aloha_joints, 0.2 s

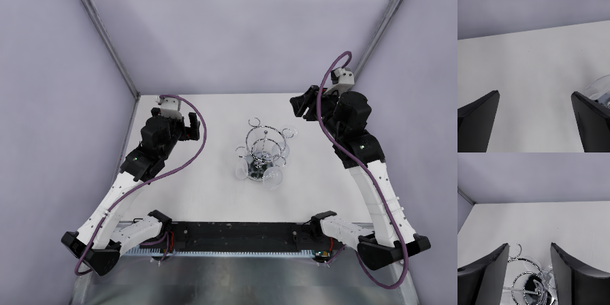R joints 17 61 80 -27 -1 19, 327 -188 416, 94 31 -16, 25 -91 -33, 51. L joints -29 55 63 -22 -16 -6, 311 189 336, 95 -20 -24, -20 -98 5, 87. Camera -168 16 962, 49 3 -87, 1 -100 -3
[-0.514, 0.959, 1.107, -0.391, -0.282, -0.112, 1.00, 0.300, 1.059, 1.388, -0.466, -0.011, 0.324, 0.58]

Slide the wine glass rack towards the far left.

[-0.514, 0.959, 1.107, -0.391, -0.282, -0.112, 1.00, 0.188, 1.032, 1.321, -0.433, -0.323, 0.199, 0.57]
